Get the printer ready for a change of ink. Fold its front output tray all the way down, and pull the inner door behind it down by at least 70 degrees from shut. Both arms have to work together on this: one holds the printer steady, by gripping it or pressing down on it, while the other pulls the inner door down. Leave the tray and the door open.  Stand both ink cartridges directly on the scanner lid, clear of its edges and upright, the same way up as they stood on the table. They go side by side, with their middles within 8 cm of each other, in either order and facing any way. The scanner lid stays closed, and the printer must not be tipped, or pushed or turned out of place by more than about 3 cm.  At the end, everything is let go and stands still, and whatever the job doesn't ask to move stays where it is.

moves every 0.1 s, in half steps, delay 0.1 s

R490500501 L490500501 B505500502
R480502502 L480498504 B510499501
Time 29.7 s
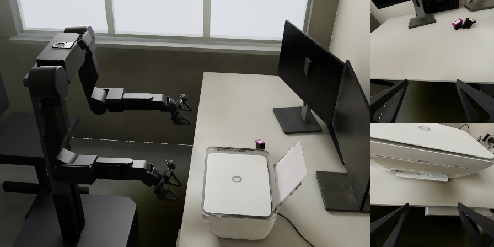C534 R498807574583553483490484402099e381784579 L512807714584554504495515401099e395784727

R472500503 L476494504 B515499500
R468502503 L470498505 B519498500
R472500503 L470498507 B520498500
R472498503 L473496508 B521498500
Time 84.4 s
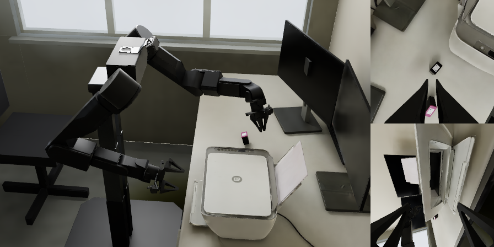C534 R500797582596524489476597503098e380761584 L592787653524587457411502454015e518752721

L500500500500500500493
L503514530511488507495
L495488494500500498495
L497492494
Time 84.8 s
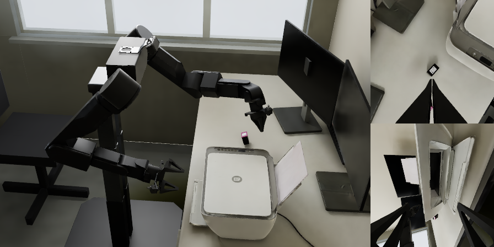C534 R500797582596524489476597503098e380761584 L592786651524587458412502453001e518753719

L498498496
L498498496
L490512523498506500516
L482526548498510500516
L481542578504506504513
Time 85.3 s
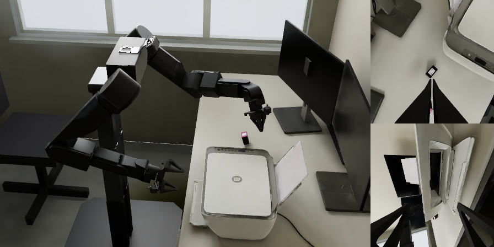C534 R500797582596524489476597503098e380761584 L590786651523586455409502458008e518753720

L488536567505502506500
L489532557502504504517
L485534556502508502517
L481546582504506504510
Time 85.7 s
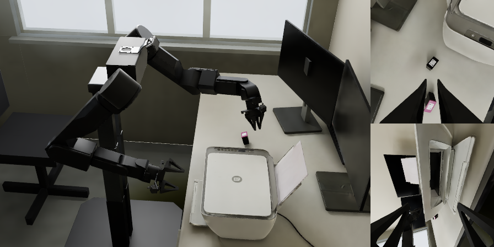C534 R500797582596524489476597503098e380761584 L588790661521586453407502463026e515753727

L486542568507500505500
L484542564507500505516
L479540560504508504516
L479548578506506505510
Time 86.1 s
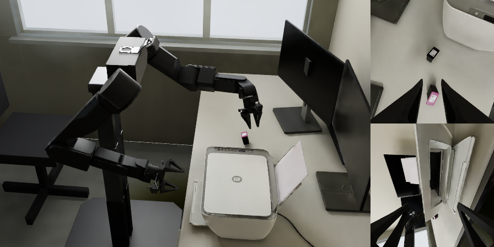C534 R500797582596524489476597503098e380761584 L585794670519585452405502468042e512751733

L486544571508502505500
L485538554507502505517
L483534540505504506517
L484534546506502505510
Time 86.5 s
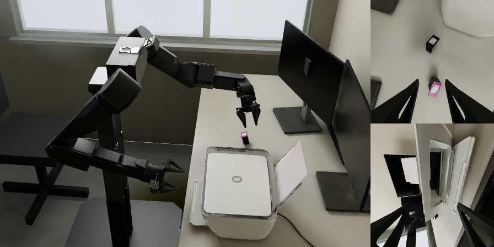C534 R500797582596524489476597503098e380761584 L583799680516586452404502472058e510749738

L486530547506500503500
L487526539504502504500
L487526533505502506500
L489524531506500505500
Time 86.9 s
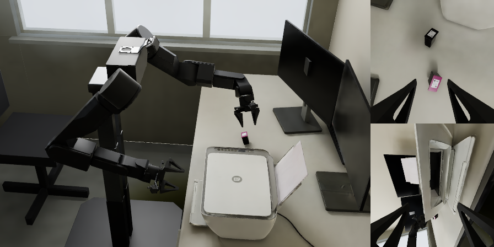C534 R500797582596524489476597503098e380761584 L582802685514586452403502474063e509748740

L493518531506500501500
L493518531
L490520529504500504500
L490520525504500504500
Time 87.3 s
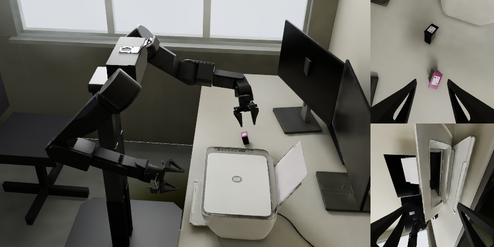C534 R500797582596524489476597503098e380761584 L581803687514586452403502475063e509748741

L492518521504500504500
L492514519504500504500
L493514517506498503500
L495512516504498504500
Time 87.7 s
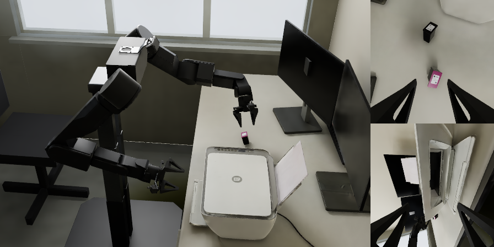C534 R500797582596524489476597503098e380761584 L581804688514587452403502476063e509748742

L493510515
L495508512
L499504508
L498504500
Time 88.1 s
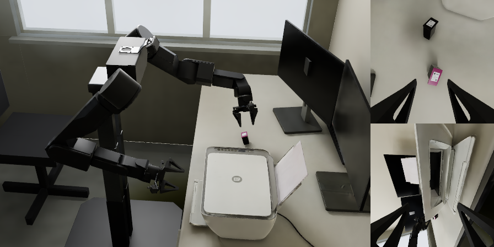C534 R500797582596524489476597503098e380761584 L580805690513587453403501475063e509747742

hold
hold
hold
L497522492502508500510
L497542488506514501510
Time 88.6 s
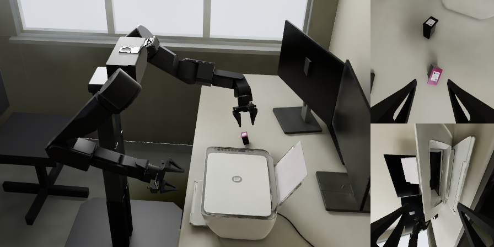C534 R500797582596524489476597503098e380761584 L580806690513587453403501476065e509747742

L501544486506512503510
L511530469502510500506
L517518466500506498500
L514518473
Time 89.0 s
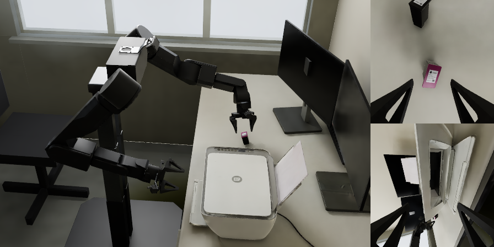C534 R500797582596524489476597503098e380761584 L578816691507590457402500482077e512747739

L510510481
L510506481
L514504479
L512506477
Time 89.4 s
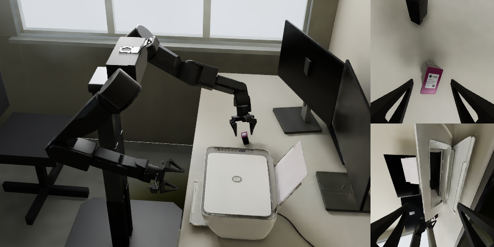C534 R500797582596524489476597503098e380761584 L578821691507590457402499482077e513747737

L512498477
L512498479
L516500479
L514504477
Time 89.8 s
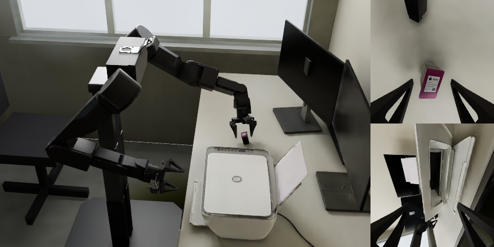C534 R500797582596524489476597503098e380761584 L578823690507590457402499482077e514747736

L512504475
L512498479
L512492481
L514488481498502496494
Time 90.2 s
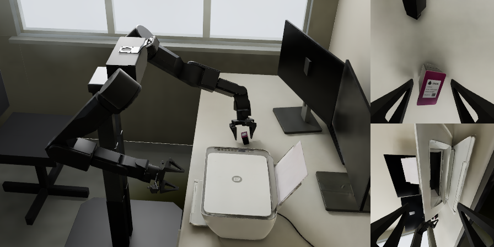C534 R500797582596524489476597503098e380761584 L578825690506590457402499482077e515747734

L514486481498504496494
L512488481500504496489
L513488483500502496489
L508490479496502498489
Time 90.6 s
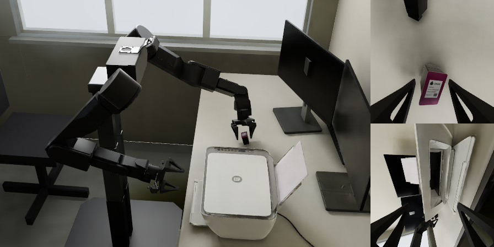C534 R500797582596524489476597503098e380761584 L579825689507590457402499483065e516746734

L507492487498502498489
L507492493500500498489
L502498500500500500489
L498502500498500500489
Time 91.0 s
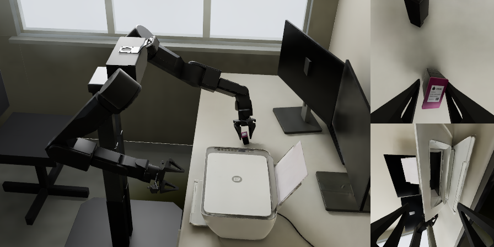C534 R500796582596524489476597503098e380761584 L580824687508590457401500483047e517746733

L498502502500500500489
L498502502502500500489
L498500500500500500489
L496502500498500500489
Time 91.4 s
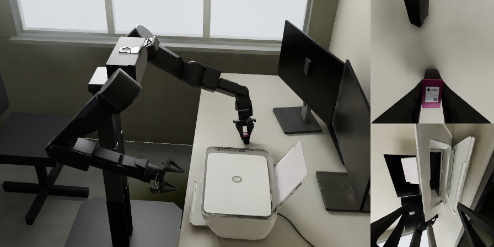C534 R500796582596524489476597503098e380761584 L580824687508590456401500483031e517746733

L498502500500500500489
L498502504502500500494
L500498502500500500494
L500498502500500500494
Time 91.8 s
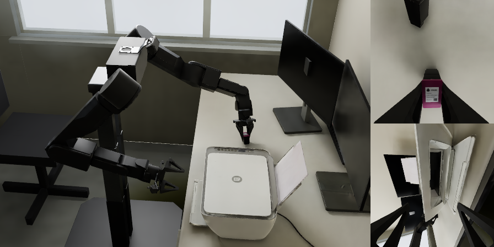C534 R500796582596524489476597503098e380761584 L580824687508590456401500483029e517746733

L500500502500500500505
hold
hold
L500454498
L499410494
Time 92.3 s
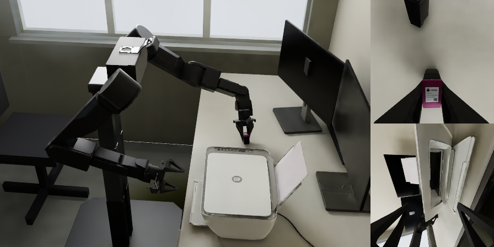C534 R500796582596524489476597503098e380761584 L579823687506590457401499484029e516746734

L505392469495498492500
L498410458497494494500
L484430427498494496500
L484434407498494496500
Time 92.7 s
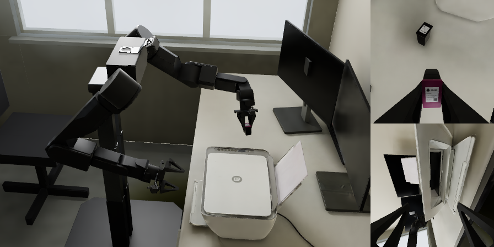C534 R500796582596524489476597503098e380761584 L580804681509590458402500479029e512749736

L482428387494496497500
L481426377494498495500
L480426385494498495500
L478428391494498497500
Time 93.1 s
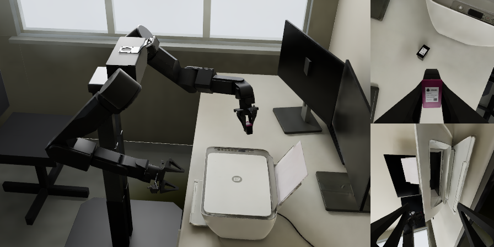C534 R500796582596524489476597503098e380761584 L578791663513591460404501472029e512753731

L481446401496498496500e523496464
L484458407494500497500e529486469
L483470425502502498500
L489472417
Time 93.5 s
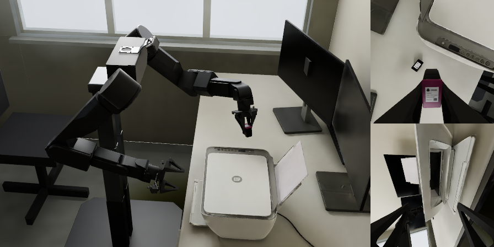C534 R500796582596524489476597503098e380761584 L574784648515590459406500467029e515754724

L486480405496502496500
L486490407e530486455
L489492443e529474483
L492494451504502498500
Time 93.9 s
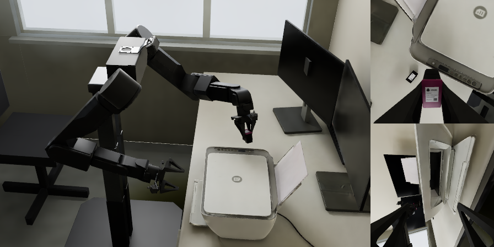C534 R500796582596524489476597503098e380761584 L572781632515589458406500466029e518755715

L495496438
L486498413498502498500
L488496431e523482462
L495500444500498500500e525476468
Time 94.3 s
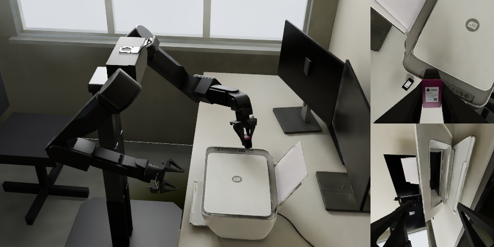C534 R500796582596524489476597503098e380761584 L569780620516589457406501466029e521753708

L501502448506496497500
L496506432
L486502437
L491500439500500500500
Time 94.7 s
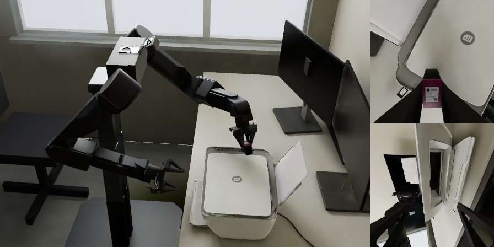C534 R500796582596524489476597503098e380761584 L568781610517589458407501464029e524751701

L501502442e518478452
L496504430e519474444
L491498441502502498500
L496504454
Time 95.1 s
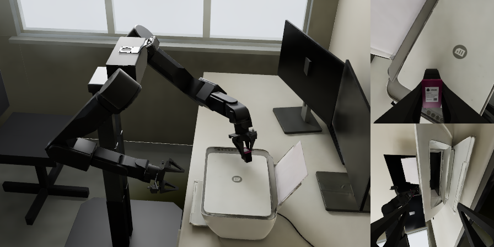C534 R500796582596524489476597503098e380761584 L567781599518589458407501462029e526749692

L497516468
L497518470e510482473
L495514470e512480477
L501514484
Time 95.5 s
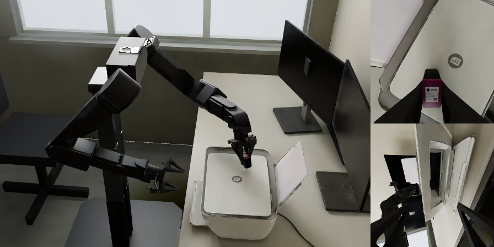C534 R500796582596524489476597503098e380761584 L566783593519589458408501462029e527748687

L503512490
L501516494
L499518494
L497520494
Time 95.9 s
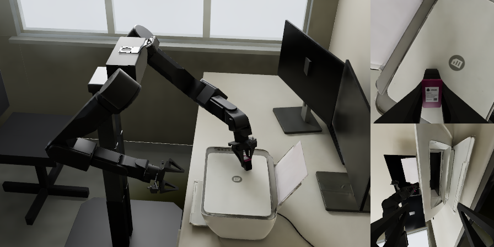C534 R500796582596524489476597503098e380761584 L567785592519589458408502461029e528747686

L497518494e505490493
L497512494e507488493
L498508498
L504506502
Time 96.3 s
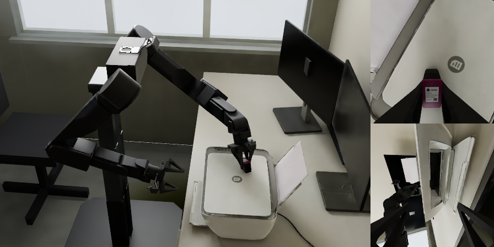C534 R500796582596524489476597503098e380761584 L566787590519588457407502462029e528746685

L504506502
L504506502
L502506502
L500506502
L500506500
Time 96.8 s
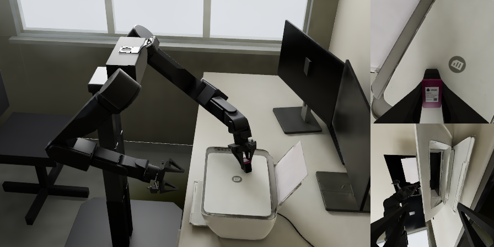C534 R500796582596524489476597503098e380761584 L566787590520588458407502462029e528745685

L500506500
L498506502
L498504502
hold
L500502502500498502519
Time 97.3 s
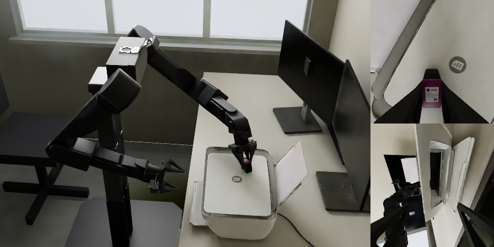C534 R500796582596524489476597503098e380761584 L567787590520589458407503462029e529745685

L500502502500498502519
L500498500500500500513
L498492496
L498494496
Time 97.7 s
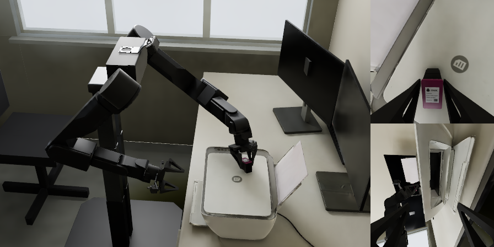C534 R500796582596524489476597503098e380761584 L567788591519589459408502461047e529745685

L498494496
L500496498
L500460498
L500422498
L501410492494502497500
L513410493493500495500
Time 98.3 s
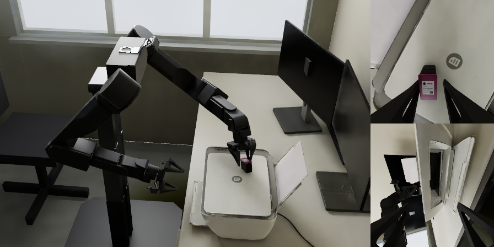C534 R500796582596524489476597503098e380761584 L565782591517590461408501462047e529744685

L516454527495490492508e515480531
L527484556495482488508e507494556
L529502578501484486505
L534510583501480488509
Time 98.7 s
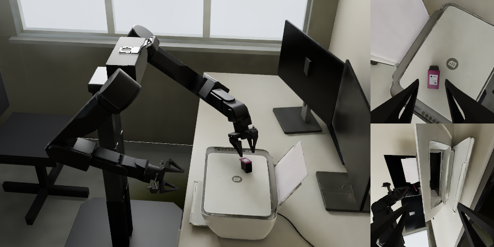C534 R500796582596524488476597503098e380761584 L568773595525588459411505455054e531741689

L525508574499482488508
L516514569499484490505
L521512576499482490508
L525510578499480488508
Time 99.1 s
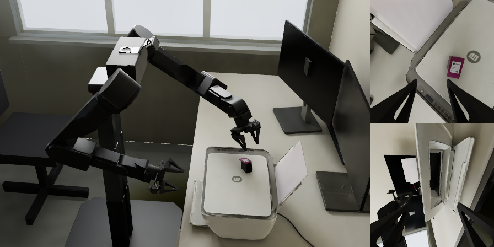C534 R500796582596524488476597503098e380761584 L574775609538585463418512444063e530743700

L525508576499480490505
L525508576497480490509
L527506578497480488508
L525508578499480490505
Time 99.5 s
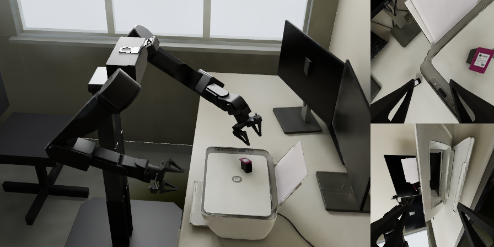C534 R500796582596524489476597503098e380761584 L579776622549581468428517433074e527746709

L525512578499478490508
L525512576499478488508
L520514570499482490505
L520532566499478490500
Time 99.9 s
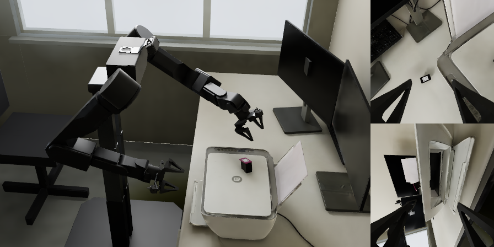C534 R500796582596524489476597503098e380761584 L584778635559577475439522424083e523749717

L522544564499474486500
L508546547499482494500
L506562542502482496500
L516564539501478490500
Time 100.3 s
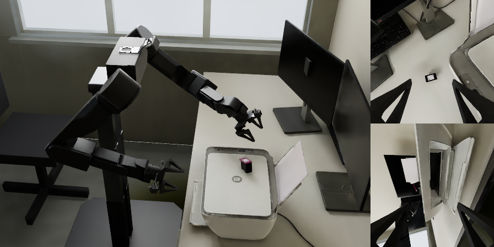C534 R500796582596524489476597503098e380761584 L586784642568571481451525417084e518753719

L507576534502480496500
L498556518502488500500
L500538504500490498500
L504530502498490496500
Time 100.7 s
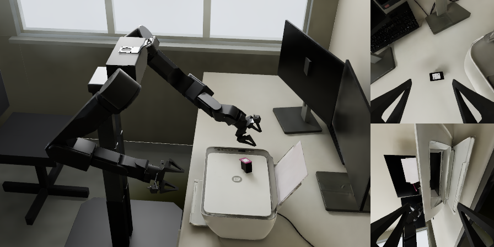C534 R500796582596524489476597503098e380761584 L588794648573567489462528412084e514758719

L498542504500492498500
L499540508502492498500
L501530508500492500500
L500522502500494500500
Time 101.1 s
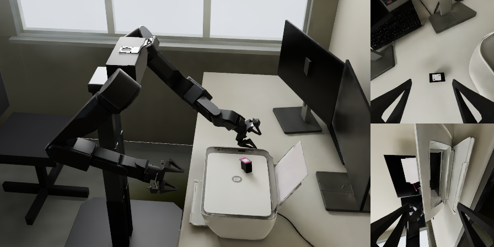C534 R500796582596524489476597503098e380761584 L589799649576565492467528410084e512761716

L500520502500494500500
L500522504500494498500
L501524506500494498500
L498522504
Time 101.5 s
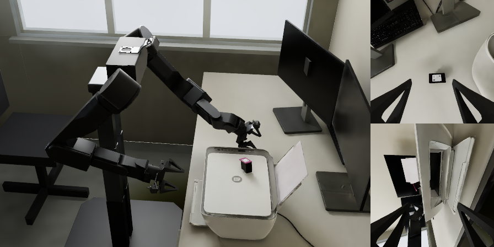C534 R500796582596524489476597503098e380761584 L589802649577563494470529409084e511762715

L498514504
L500506502
L500504500
L500504500
L500504502
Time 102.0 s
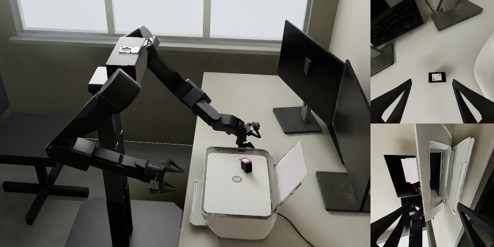C534 R500796582596524489476597503098e380761584 L589803650577563495471529409084e510763714

L498506500
L498504500
hold
hold
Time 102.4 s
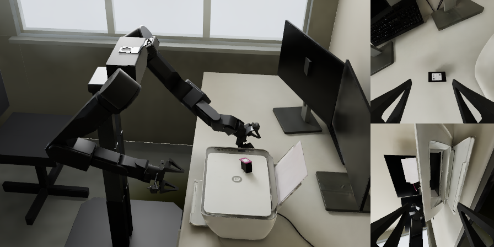C534 R500796582596524489476597503098e380761584 L589804650577564496471529409084e510763713

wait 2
L511522491
L520542480
L515542485
L514536497
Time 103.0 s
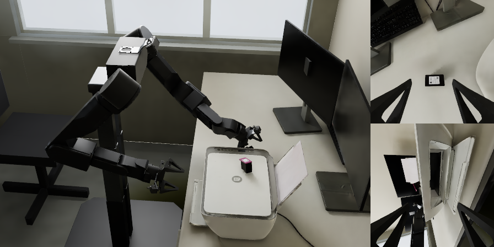C534 R500796582596524489476597503098e380761584 L591808647578563495471529409084e510764710

L517532507
L513526509
L509520505
L510516503
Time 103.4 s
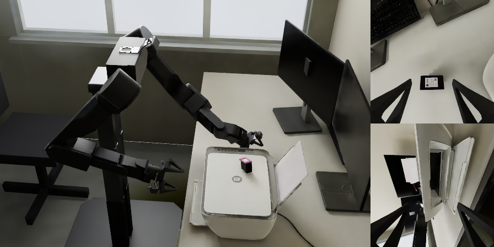C534 R500796582596524489476597503098e380761584 L593814647578563496471529409084e510765706

L509518507
L507512505
L504510504
L506510501
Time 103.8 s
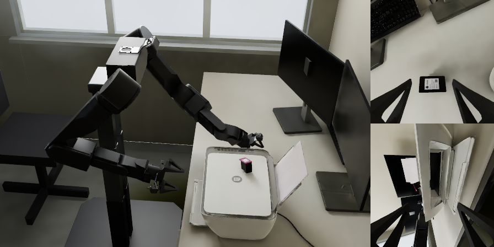C534 R500796582596524489476597503098e380761584 L594817648578563496472530409084e510765705

L506512501
L507514505
L504512504
L504506504
